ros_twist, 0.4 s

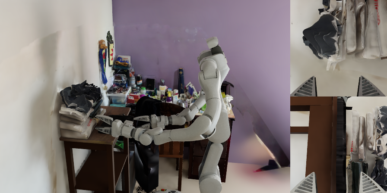R 349 -73 9, 96 27 -6, 5 2 100, 70. L 516 275 172, 96 -25 8, 8 -2 -100, 70. Base. Camera -10 1713 887, 15 -93 -34, -99 -16 0

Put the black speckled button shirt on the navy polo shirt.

right_twist: {linear: {x: 0.071, y: 0.022, z: 0.005}, angular: {x: 0.00, y: -0.02, z: 0.00}}
right_gripper: {position: 0.070}
left_twist: {linear: {x: 0.000, y: 0.000, z: 0.000}, angular: {x: 0.00, y: 0.00, z: 0.00}}
left_gripper: {position: 0.070}
cmd_vel: {linear: {x: 0.000, y: 0.000}, angular: {z: 0.000}}
